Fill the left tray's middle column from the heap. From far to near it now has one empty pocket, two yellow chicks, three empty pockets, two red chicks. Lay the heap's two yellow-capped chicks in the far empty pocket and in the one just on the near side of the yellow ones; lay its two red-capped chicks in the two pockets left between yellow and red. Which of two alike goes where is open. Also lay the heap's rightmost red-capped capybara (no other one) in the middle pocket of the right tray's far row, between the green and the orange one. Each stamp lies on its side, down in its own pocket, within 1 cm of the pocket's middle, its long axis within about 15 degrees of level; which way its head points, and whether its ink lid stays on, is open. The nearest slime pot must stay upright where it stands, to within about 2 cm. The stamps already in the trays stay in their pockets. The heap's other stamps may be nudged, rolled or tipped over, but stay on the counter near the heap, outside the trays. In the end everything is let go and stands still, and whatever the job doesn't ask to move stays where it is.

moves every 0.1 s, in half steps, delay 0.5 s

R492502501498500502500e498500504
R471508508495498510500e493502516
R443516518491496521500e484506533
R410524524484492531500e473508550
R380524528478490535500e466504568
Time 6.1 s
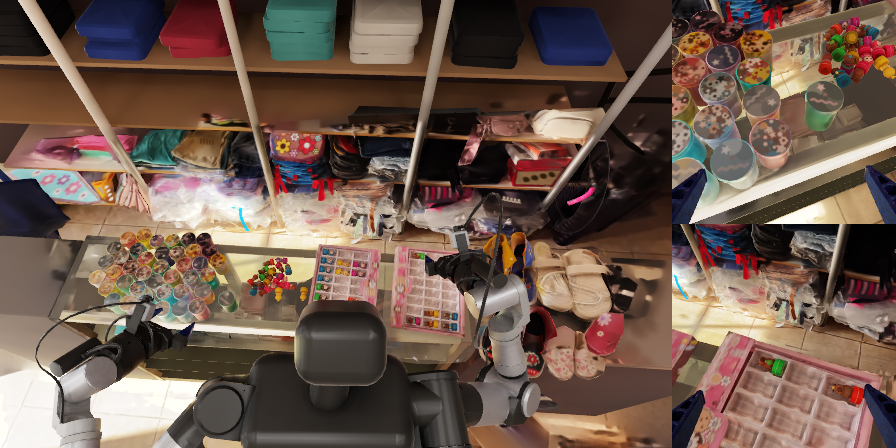C558 R573764394480560577597501524104e599764300 L390765348533559574592498460104e389723235

R352526524470488536500e457498581
R329524515464484536500e446492589
R313520502460482531500e438484594
R307518485456482523500e428472596
R308518467453480511500e420460595
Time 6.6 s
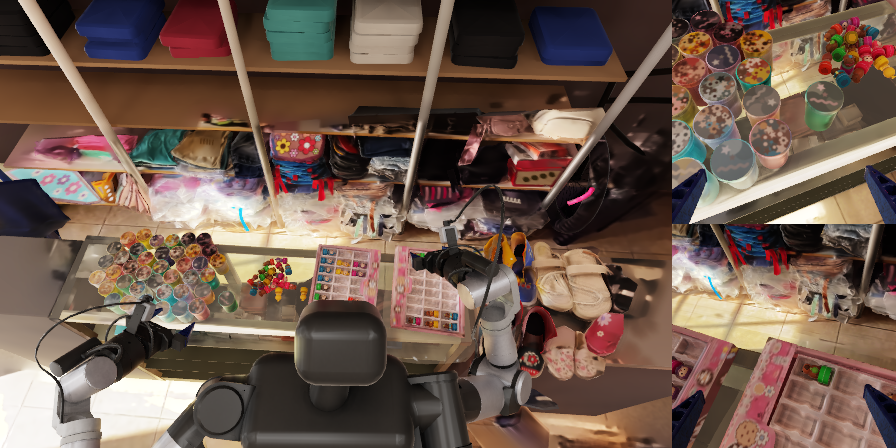C558 R555768399464563569593524526104e593764309 L390765348533559574592498460104e389723235

R319520452452482499500e414448591
R337522441455486489500e410438582
R362528435459492477500e409432570
R390532437466498468500e408426558
R419534445474502462500e411424544
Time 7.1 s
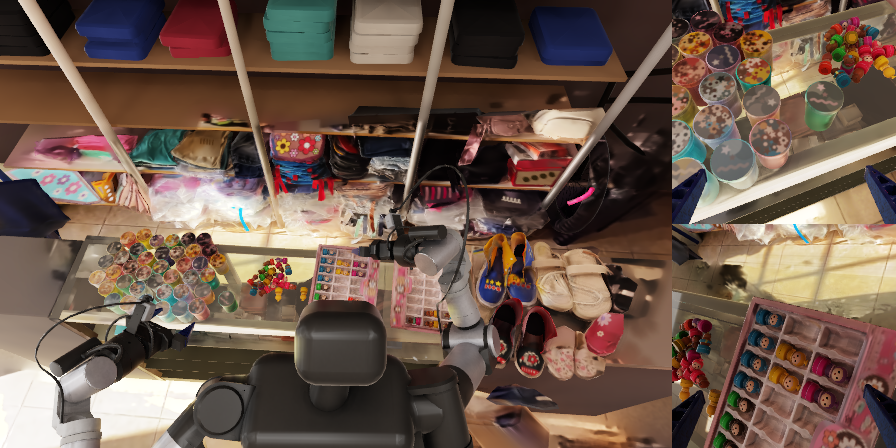C558 R508773397440571537580556523104e577759331 L390765348533559574592498460104e389723235

R449534457483508459500e416424533
R472530472491514457500e422428521
R489522485499516460500e431434512
R500516496502516464500e442444504
R506510504504516470500e452454501
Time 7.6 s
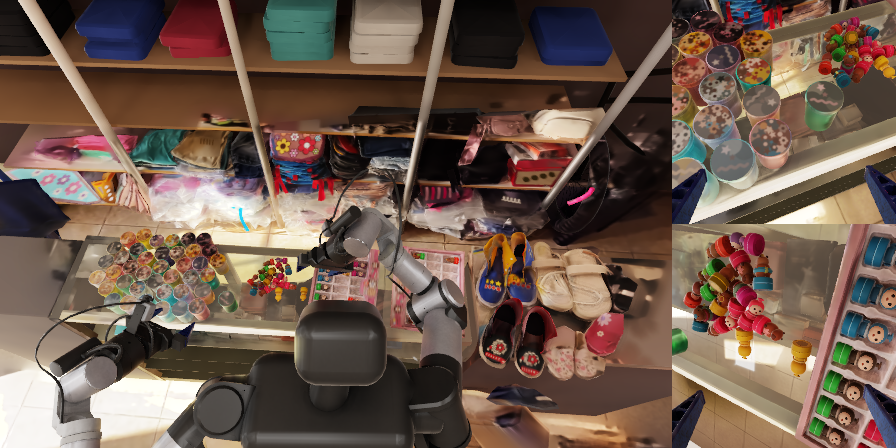C558 R474780381455589506589545507104e555743348 L390765348533559574592498460104e389723235

R508506507505514480500e466468498
R508502505505508488500e484482499
R504502502502502494500e492492499
hold
hold
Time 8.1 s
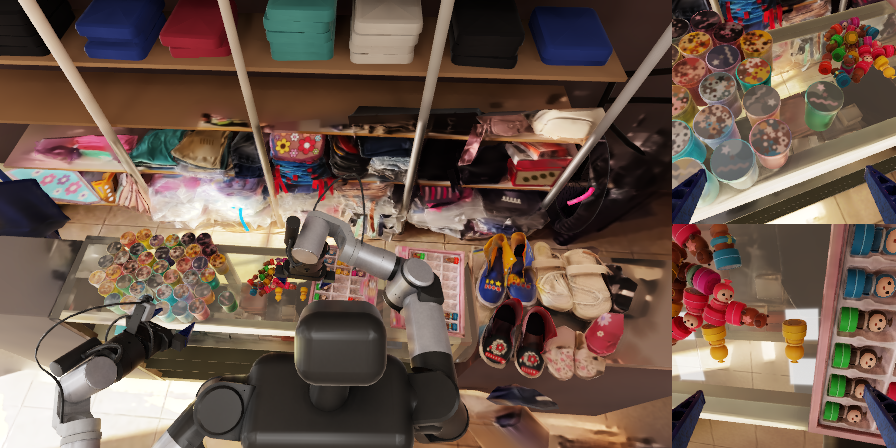C558 R470785377487599507599514492104e539728352 L390765348533559574592498460104e389723235

hold
hold
R496516502498498498460
R492532505498496496460
R490540505500496496460
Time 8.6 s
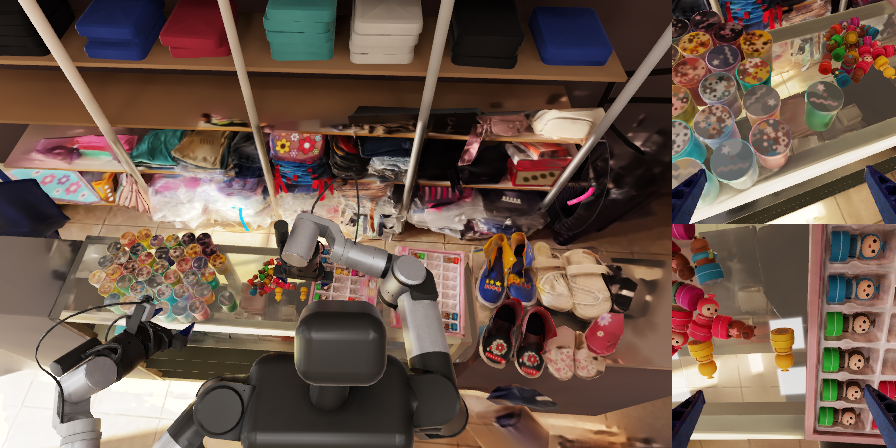C558 R471785378492599510599509489104e534725352 L390765348533559574592498460104e389723235

R492540505500496496460e480492497
R494540506498496494471e480488497
R499538512500496494487
R498538506
R500538504
R500530504
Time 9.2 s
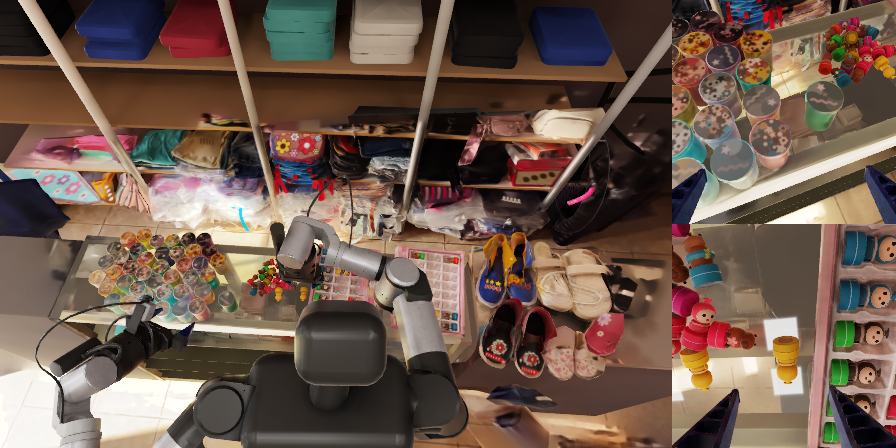C558 R469793378494600508600506493044e531726351 L390765348533559574592498460104e389723235

R500522502
R500512502e498492500
R500510500e498490500
R504502506502500498482
R504502504502500498483
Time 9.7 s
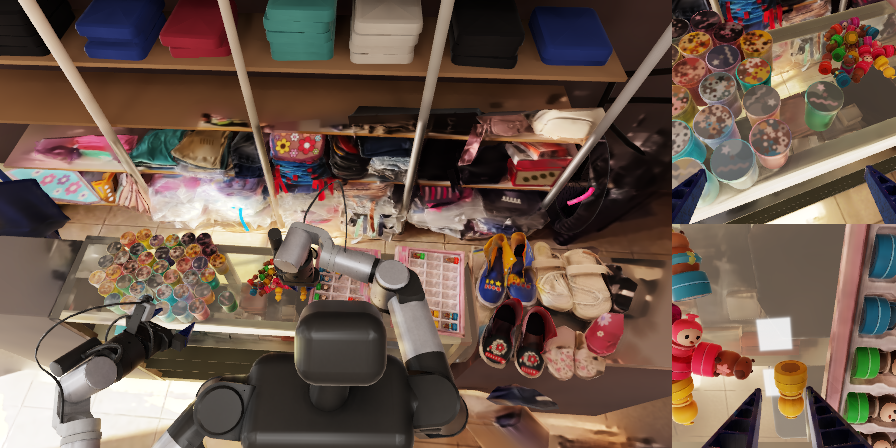C558 R468802380497600508600504494031e528727350 L390765348533559574592498460104e389723235

R502500502500500500490
R500500500500500500492
R500500502500500500492
R500500502500500500492
R500488500
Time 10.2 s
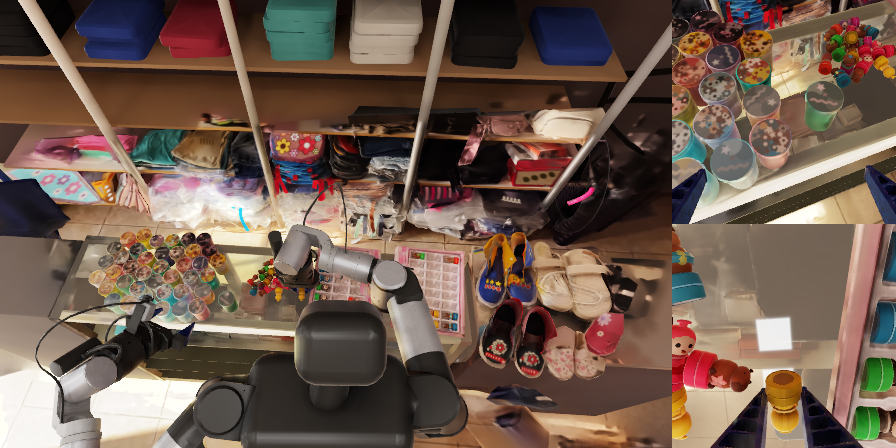C558 R468804380497600508600503495022e527727350 L390765348533559574592498460104e389723235

R500476500
R500462500
R500456502
R507448514502516502490
R518442527502534504490
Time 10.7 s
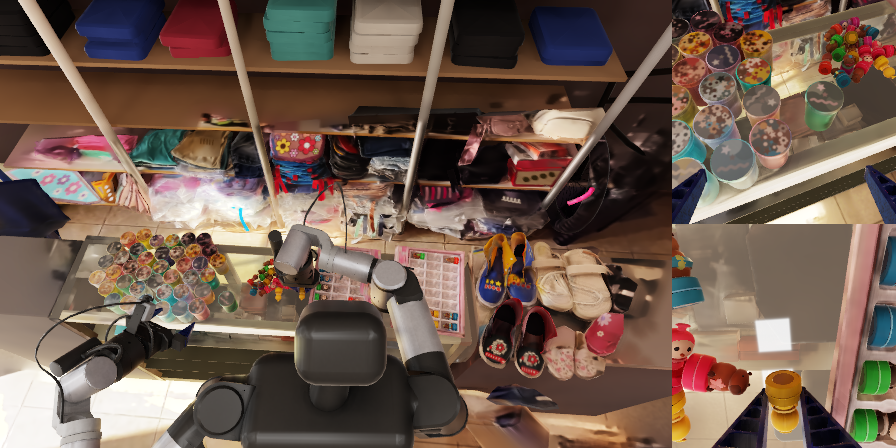C558 R468803380497600508600503495022e527726350 L390765348533559574592498460104e389723235

R515464521500522502490
R504488506e500484500
Re498490500
R500498504
R500500504
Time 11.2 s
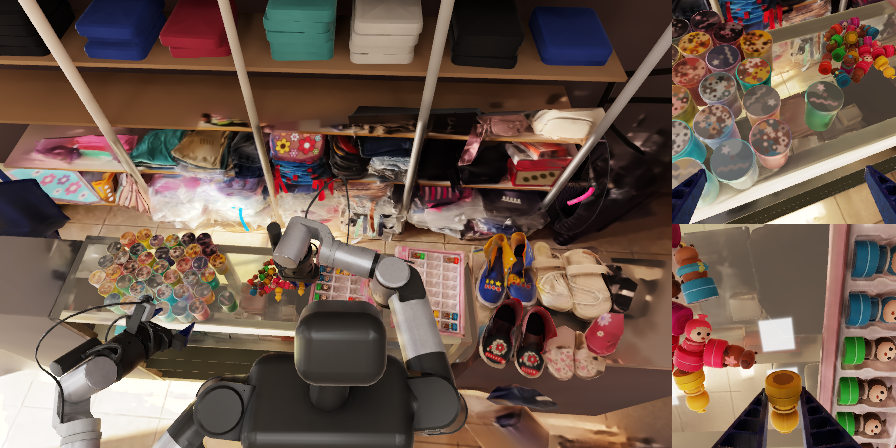C558 R470792383497600509598504483022e528721350 L390765348533559574592498460104e389723235

hold
hold
hold
R502500504502504500490e502500500
R507498512502514502490e506502502
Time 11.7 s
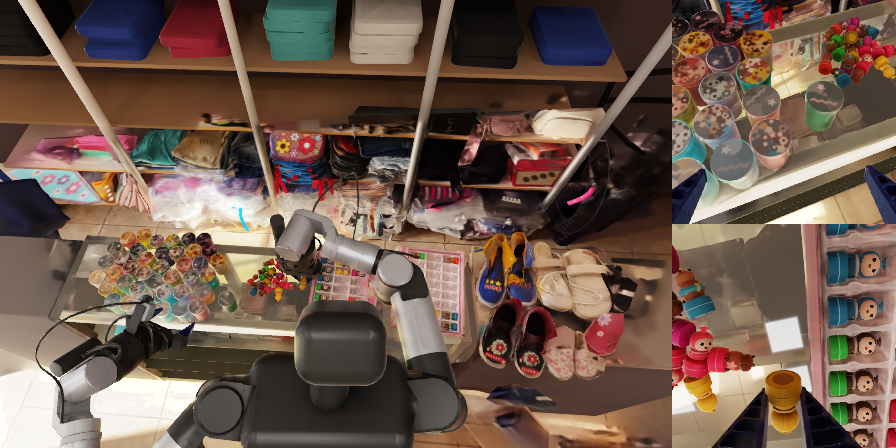C558 R471790383497600509598504480022e529718351 L390765348533559574592498460104e389723235

R515494523502528504490e512506503
R524492536502542504490e516508503
R531492544500554504490e518510503
R541494551500562506490e522514505
R551496555501570508490e530516506
R561498554499574508490e532516506
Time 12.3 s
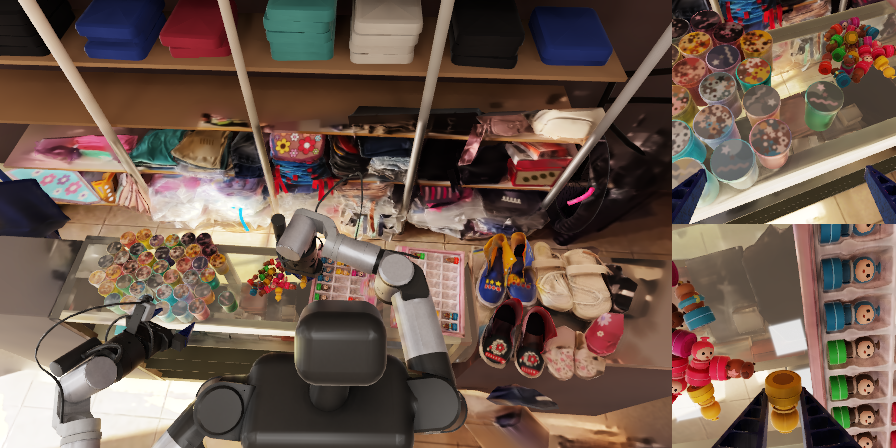C558 R472790386497599510595506471022e531719351 L390765348533559574592498460104e389723235

R565500552498576506490e530516504
R569502549498576506490e526516504
R571504543498572506490e530516502
R572508537498568504490e528516502
R564508528498560504490e524514502
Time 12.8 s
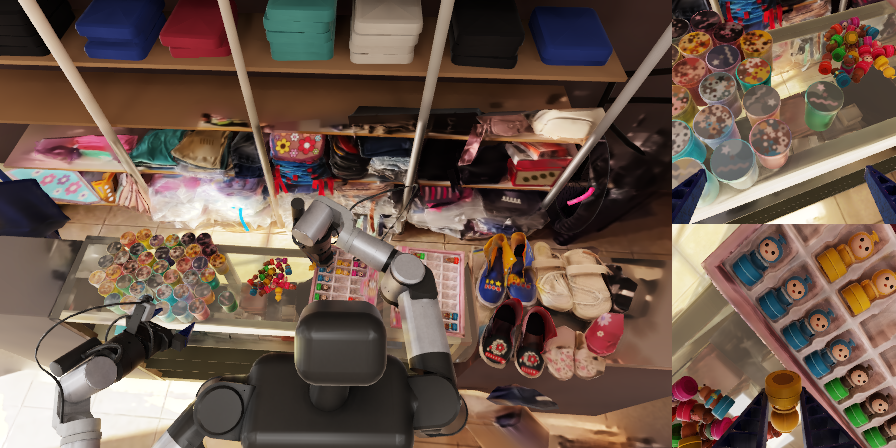C558 R483788399498599513562511423022e536722352 L390765348533559574592498460104e389723235

R555508522496550504490e520510501
R543506515498538502490e514506501
R528504508498522500490e510506501
R512502503498508500490e504502500
hold
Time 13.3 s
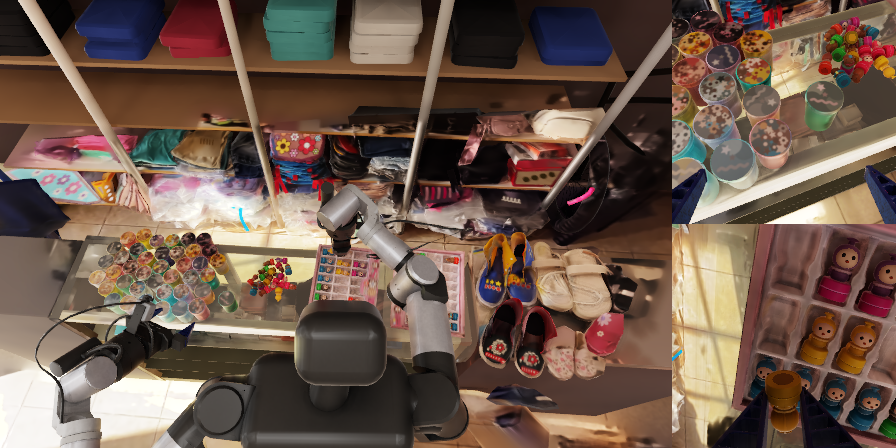C558 R500789410502599512503512401022e542726353 L390765348533559574592498460104e389723235

hold
hold
hold
R498510496
R496518494
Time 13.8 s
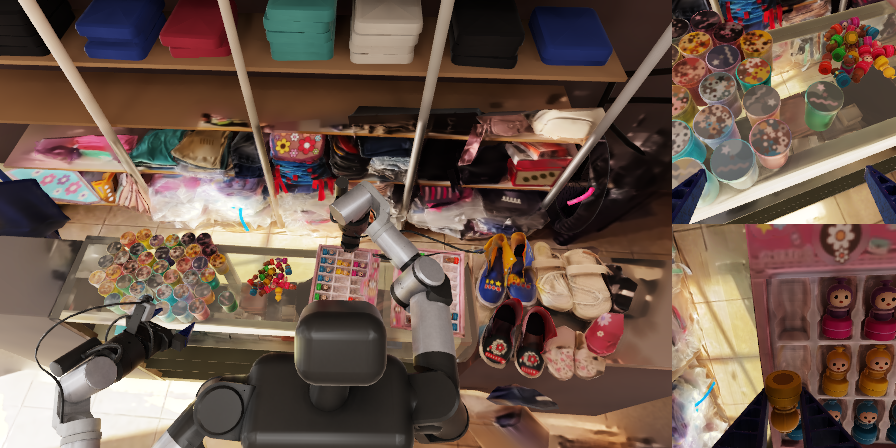C558 R507790413503599510484510402022e545727353 L390765348533559574592498460104e389723235

R496522494
R496522496
R498522498502498500490
R498522498e512504499
R500524500
R506522502
R504516500
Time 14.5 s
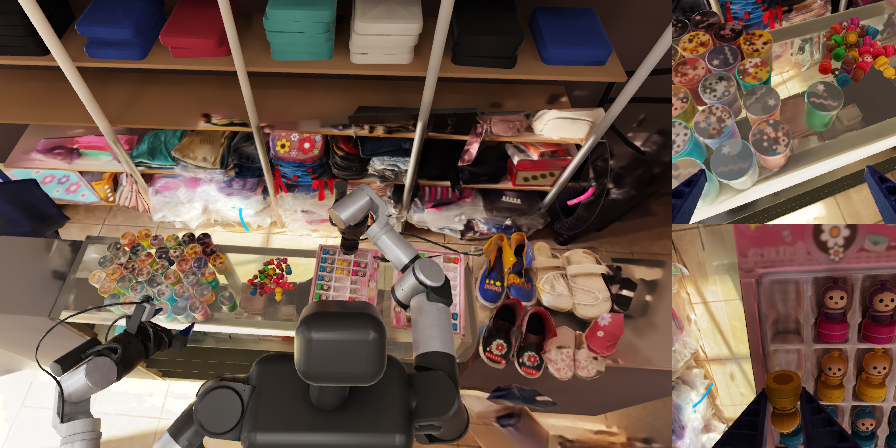C558 R506794412503599510484510402022e545729353 L390765348533559574592498460104e389723235

R502512500
R500504502500500500514
R500502500500500500507
hold
hold
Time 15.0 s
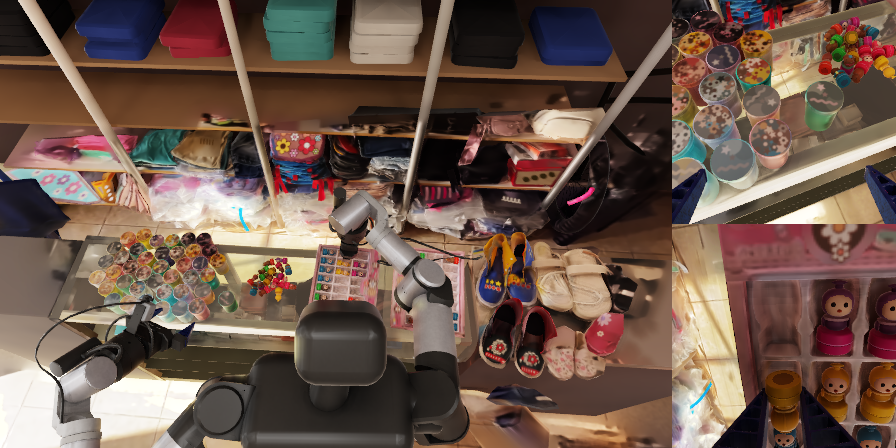C558 R506799411503599510485511402022e547731352 L390765348533559574592498460104e389723235

hold
hold
hold
R500484500
R500466500
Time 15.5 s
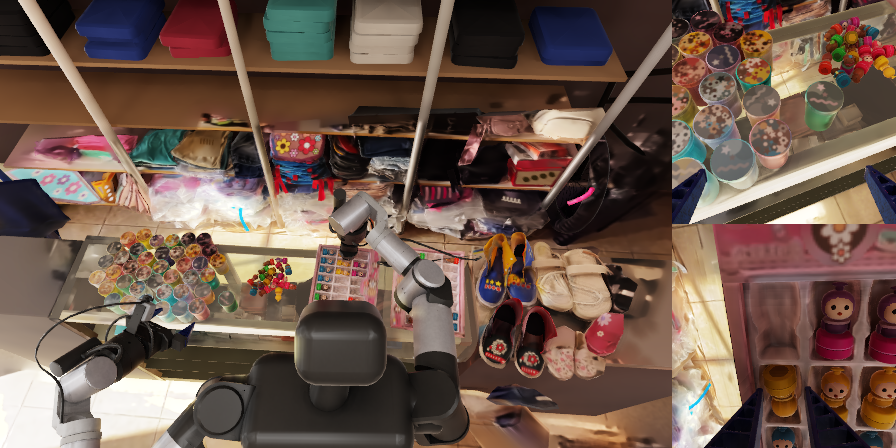C558 R505800411503599510485511402028e547731352 L390765348533559574592498460104e389723235

R480446495500502502500
R461438489500502504500
R468460492
R486486497e498484502
Re504490500
R504498504
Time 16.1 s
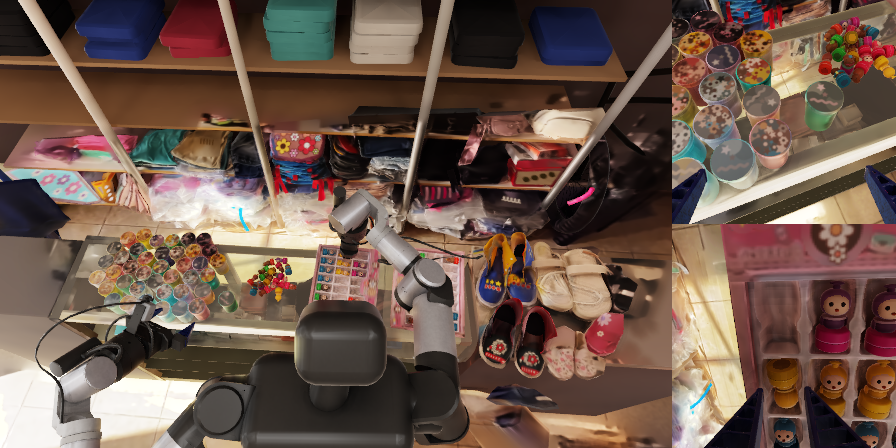C558 R505794411503599510484511402028e546729353 L390765348533559574592498460104e389723235

hold
hold
hold
hold
R476500492500502504500e494498500
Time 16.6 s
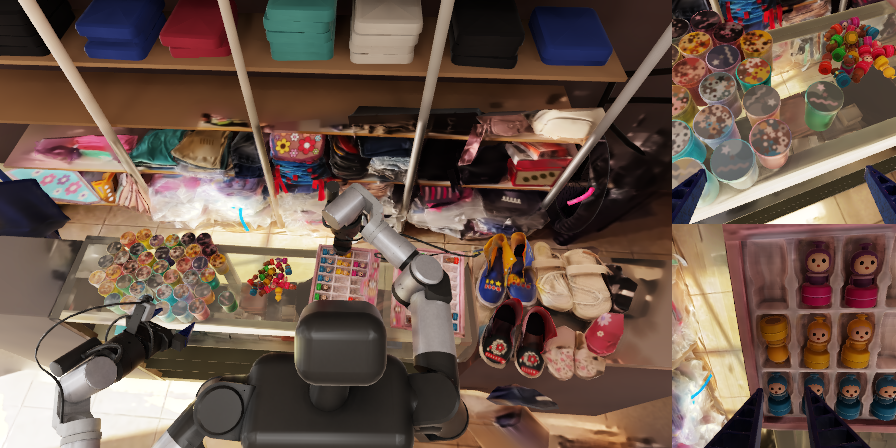C558 R500789410502599510484510402028e544725353 L390765348533559574592498460104e389723235

R422500471497504508500e470494498
R360502439495506512500e438490494
R326506408493508512500e421486489
R338510397491510509500e421486483
R372510403492510505500e433488482
R424508435496506502500e457492487
R472504474e484496495
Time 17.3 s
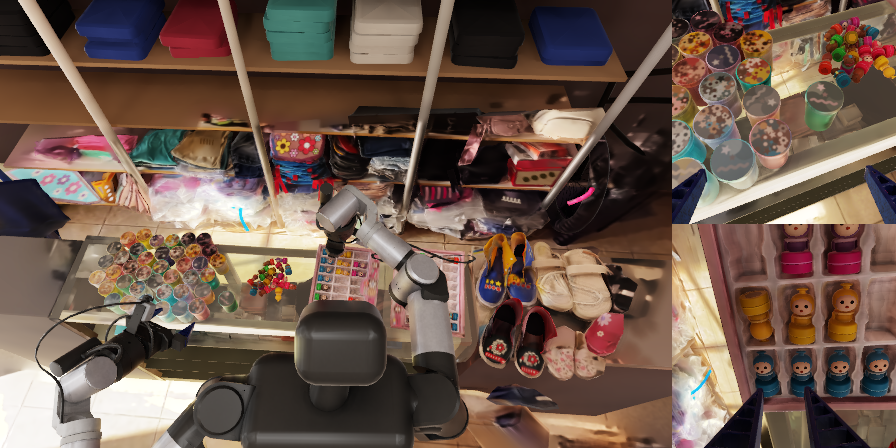C558 R485789404496600508479507403028e539724352 L390765348533559574592498460104e389723235

R494502496
hold
hold
hold
hold
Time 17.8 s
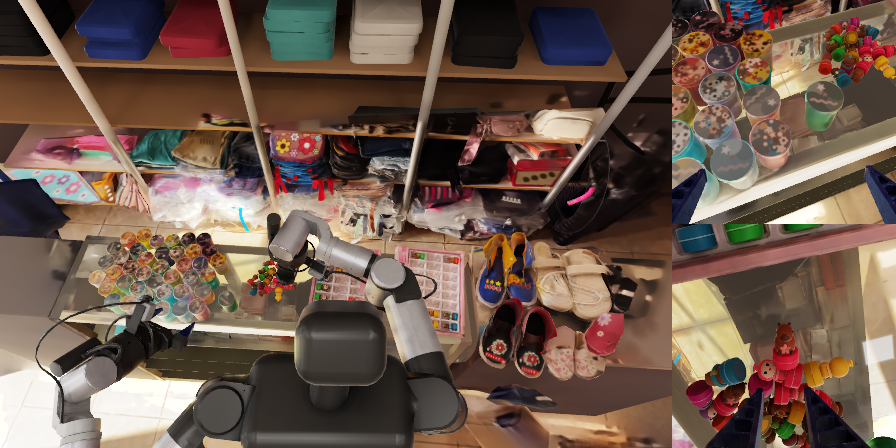C558 R458791384491600503471500404028e524722349 L390765348533559574592498460104e389723235

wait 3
R498528500498496500500
R496554498498494502500
R498556498
R500544500
R498530500
R502522500
R500512500
R500508500e496492500
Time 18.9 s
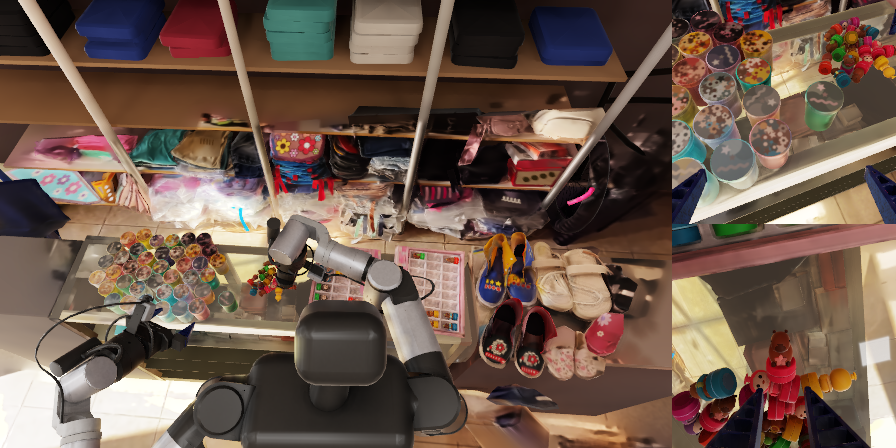C558 R457799384490600502474499403028e523725349 L390765348533559574592498460104e389723235

R502504500500500498485e496490500
R506500506502500498485
R504500504500500500491
R502502502500500500492
R502502500500500500492
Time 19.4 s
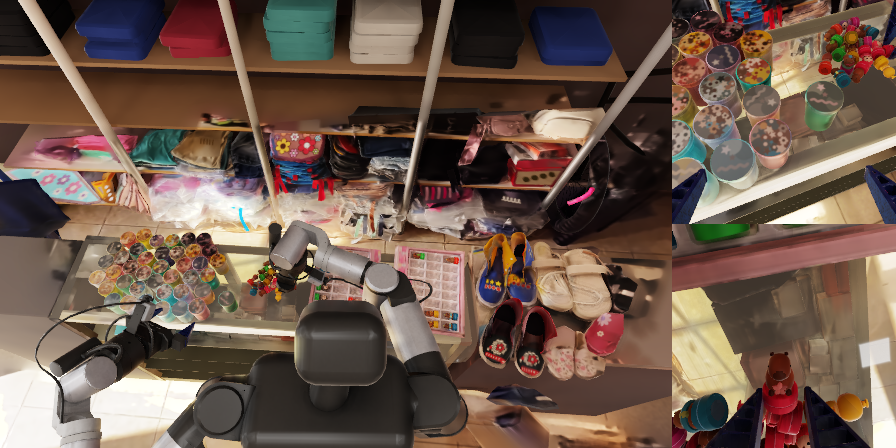C558 R456804383490599501474498403028e522727348 L390765348533559574592498460104e389723235

R502488500
R502476500
R500462500
R498456500
R515448513
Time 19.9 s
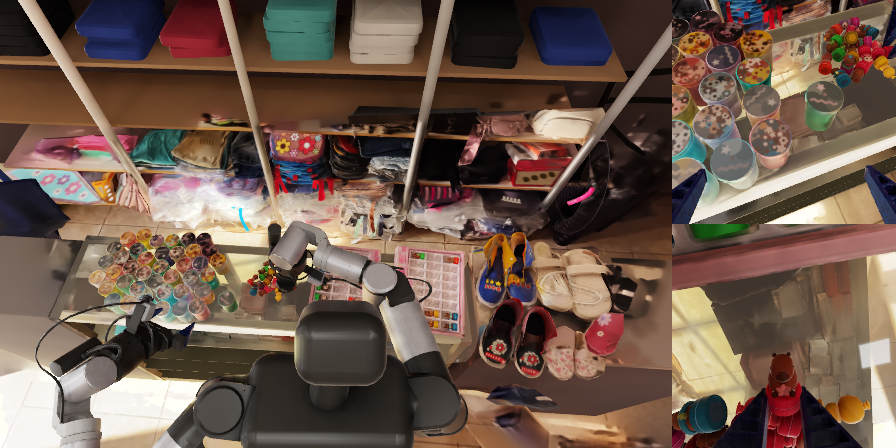C558 R456804384491600502474499403022e522726348 L390765348533559574592498460104e389723235

R530442526
R523464522
R504488506
hold
hold
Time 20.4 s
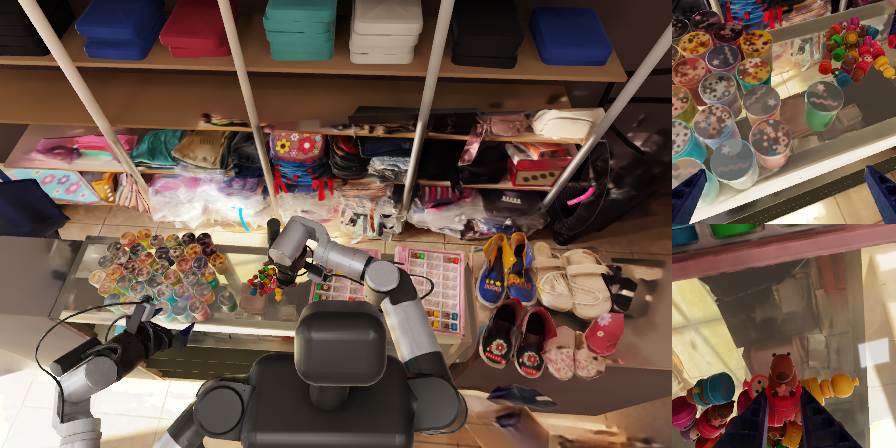C558 R458795385491600501474499403022e523722349 L390765348533559574592498460104e389723235

R508500505e506500502
R531498520500498502490e524502508
R565496544500498504490e547504513
R598498562e565504516
R626500570500498504490e579506513
R654502574e596508510
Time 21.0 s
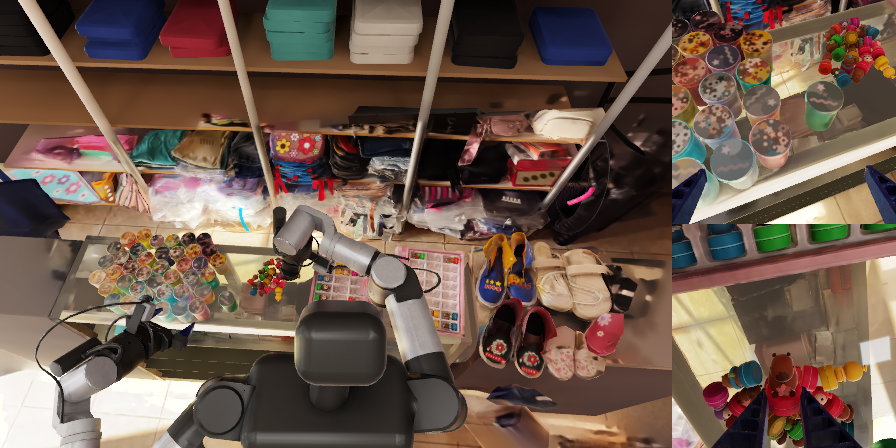C558 R461791388490600502474499403022e528720350 L390765348533559574592498460104e389723235

R680504570500500502490e606508503
R697506557502498502490e615508493
R712506544504500500490e621508484
R713506526504498498490e614506473
R706504507502496498490e602502467
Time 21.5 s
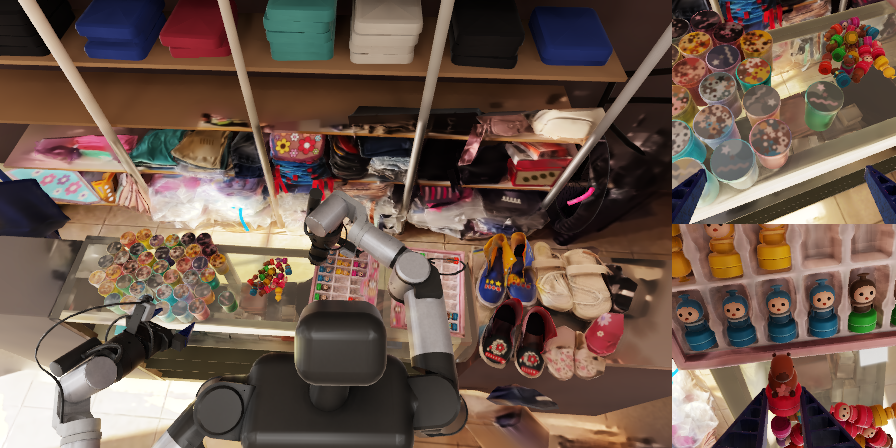C558 R488790404488599502478499403022e544721352 L390765348533559574592498460104e389723235

R693502494502498496490e593498462
R671500485504500494490e581496459
R640496479502498494490e567496462
R604496479e546496471
R561498486e527496482
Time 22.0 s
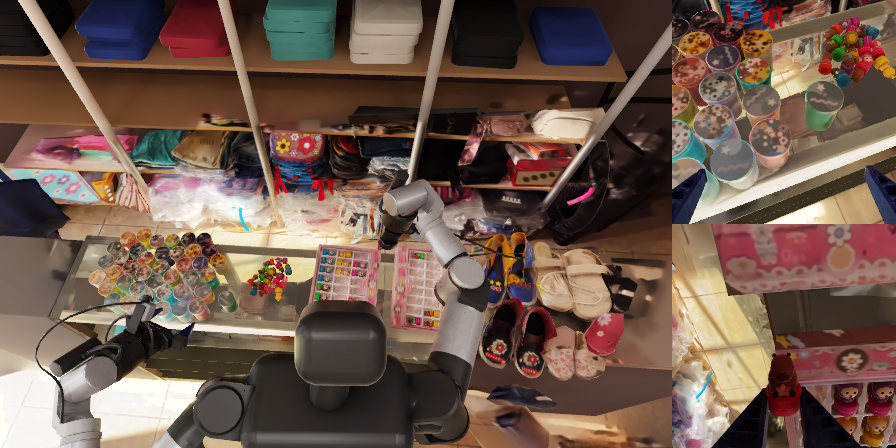C558 R542791413488599504482502402022e572722348 L390765348533559574592498460104e389723235

R524500494e515500491
hold
hold
hold
hold
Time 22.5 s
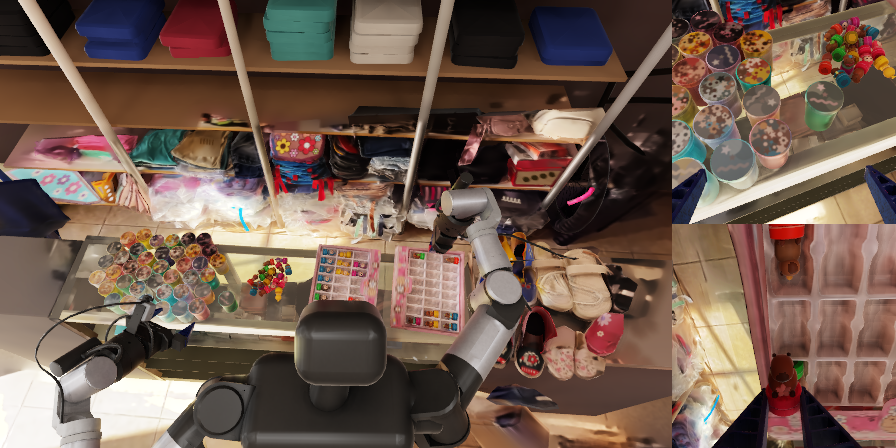C558 R574790409491599506483505402022e587721341 L390765348533559574592498460104e389723235

R498508498502500498490
R494516496
R494520496
R496520496
R500520498
R500518500
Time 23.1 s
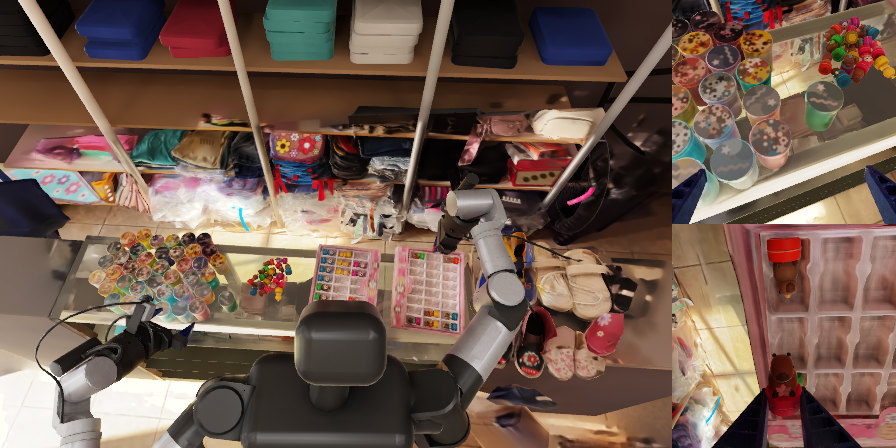C558 R574791409492599506483505402022e588721340 L390765348533559574592498460104e389723235

R500520500
R500524500
R500518500
R500510500
R500504502500500500514
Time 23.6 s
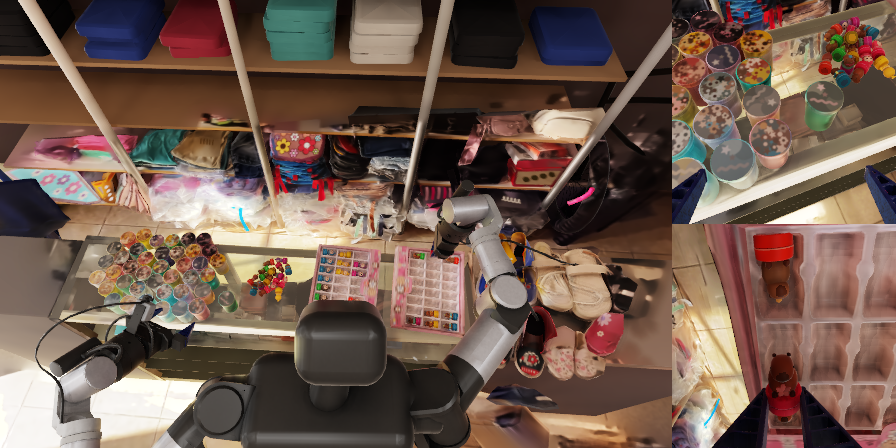C558 R574796408492599507483506402022e590723339 L390765348533559574592498460104e389723235

R500502502500500500507
hold
hold
hold
hold
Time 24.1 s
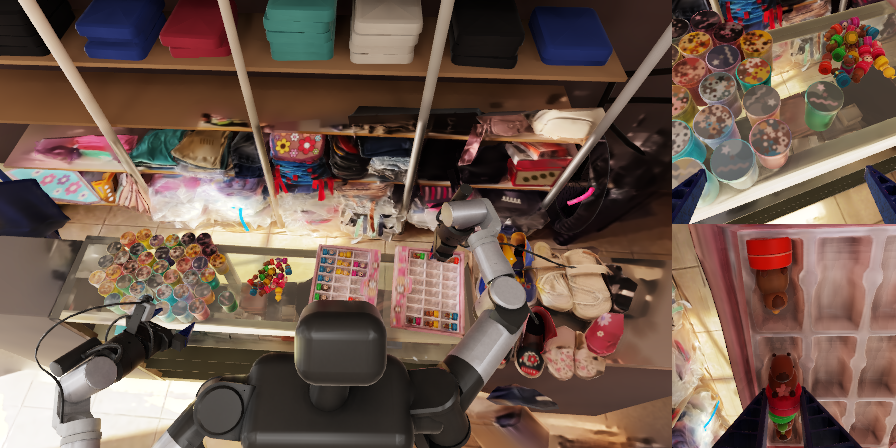C558 R574799408492599507483505402024e590725339 L390765348533559574592498460104e389723235

hold
R500484500
R500466500
R510440493500500500522
R519424485500500500522
R527416482502500500533
R529414478502500500522
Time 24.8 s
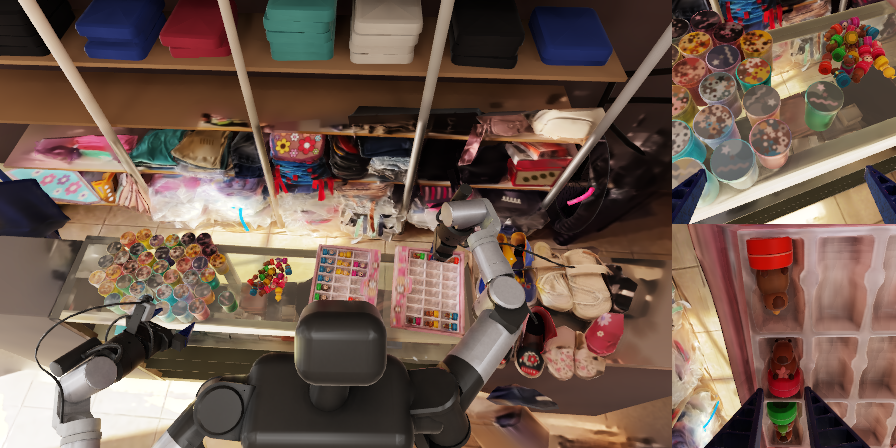C558 R573799408492599507483505402028e590724338 L390765348533559574592498460104e389723235

R519448487500500500511
R502484498
R496502498
hold
hold
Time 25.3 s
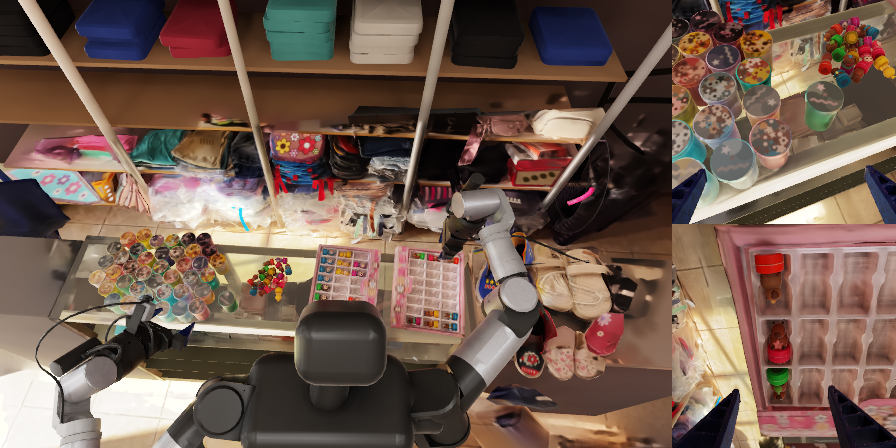C558 R579780404493599507483506402069e593717336 L390765348533559574592498460104e389723235

L502502502e500502502
L510504505500500496500e496508504
L521508509499502490500e491516509
L531514514497502484500e487526515
L541518519497504480500e483534521
L551518523495506478500e480540527
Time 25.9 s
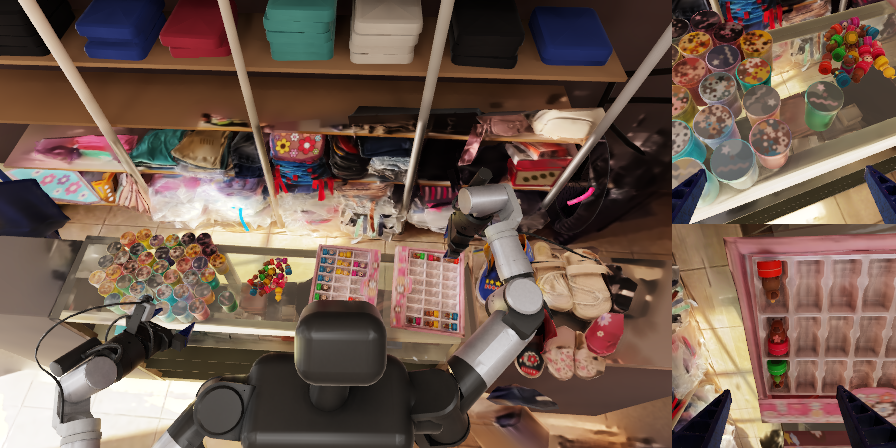C558 R579778404492599507483506402069e594715335 L390765348533559574592498460104e389724236

L562520526494506474500e478544535
L574520529492508471500e477548543
L584520530490512471500e477550551
L592516530488514471500e476550559
L598514526484516473500e478550567
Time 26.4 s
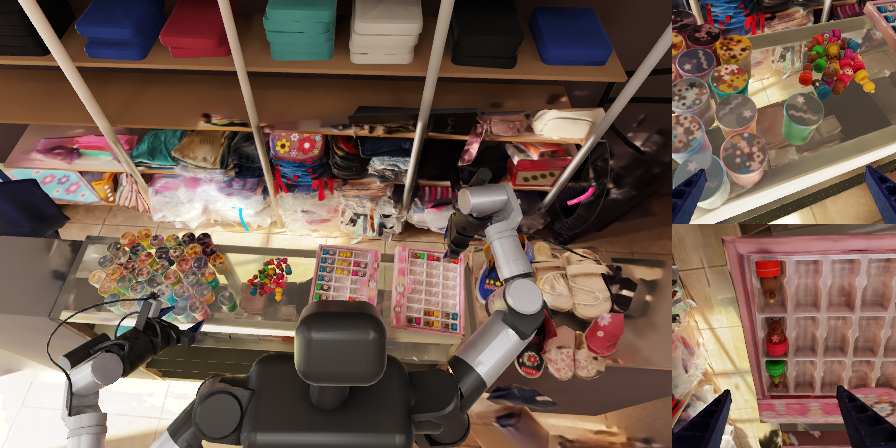C558 R579778404492599507484506402069e594715335 L399769351543555571590484459104e386730240

L605512523484518475500e479548575
L609510519481520477500e481542581
L611510513477522480500e482536589
L610506507477522486500e486530595
L606506501476524492500e490522598
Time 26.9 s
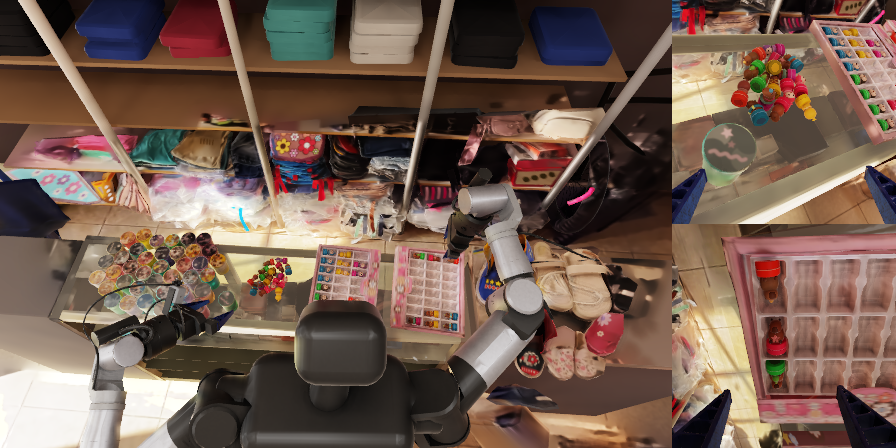C558 R579778404492599507483506402069e594715335 L421774359563549560577456454104e380742254

L603508493476524498500e494514600
L593510490476522504500e498504600
L581512483475520508500e501494600
L567516484477516515500e504484596
L553520485479514521500e508476595
